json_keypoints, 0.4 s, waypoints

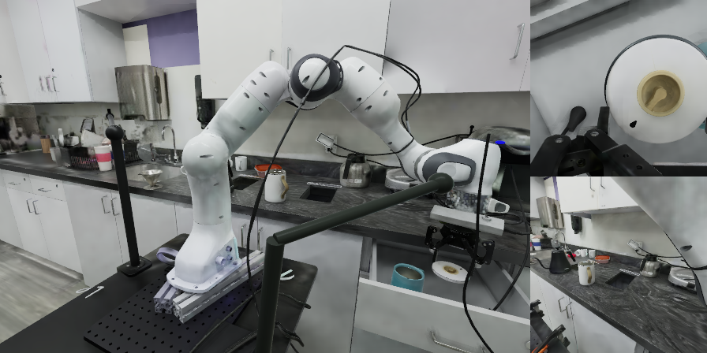R 191 -650 -26, -9 3 -100, 36 93 -1, 78. Camera -553 -419 389, 88 39 -26, 41 -91 0
{"arm": {"points": [202.0, -653.3, 93.3, 173.7, -695.7, -25.9, 208.6, -604.0, -26.5]}}

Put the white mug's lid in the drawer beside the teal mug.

{"arm": {"points": [196.4, -689.0, 27.6, 167.8, -719.8, -91.7, 202.2, -647.7, -91.8]}}
